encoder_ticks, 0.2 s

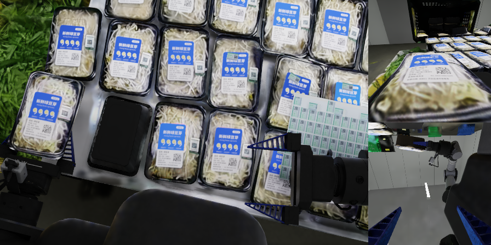R joints -12 -63 30 -94 -157 80 -25, 219 -121 274, -14 99 0, -99 -14 0, 103. L joints 20 65 -61 -111 80 -74 130, 239 317 132, 100 -2 -9, -2 -100 0, 99. Camera 143 -12 1122, 17 4 -98, 21 -98 0
1907,1326,2392,980,261,2957,1767,103,2274,2792,1357,783,2961,1209,3531,99

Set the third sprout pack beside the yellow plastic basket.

1907,1326,2392,980,261,2957,1767,103,2274,2769,1353,823,2953,1198,3514,93
